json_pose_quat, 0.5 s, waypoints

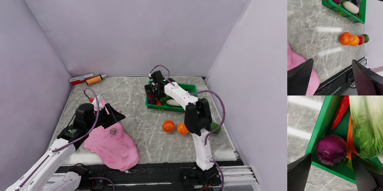R 482 -85 86, 45 23 -86, 28 -95 -11, 77. L 263 123 204, 64 -60 -47, -7 -66 75, 75. Camera -73 5 823, 62 -3 -79, -4 -100 1
{"right": {"position": [0.482, -0.085, 0.086], "rotation": [0.088, -0.957, -0.122, -0.248], "gripper": 0.077}, "left": {"position": [0.263, 0.123, 0.204], "rotation": [0.397, 0.851, 0.113, 0.325], "gripper": 0.075}}

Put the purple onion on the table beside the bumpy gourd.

{"right": {"position": [0.482, -0.087, 0.058], "rotation": [0.083, -0.957, -0.120, -0.249], "gripper": 0.078}}
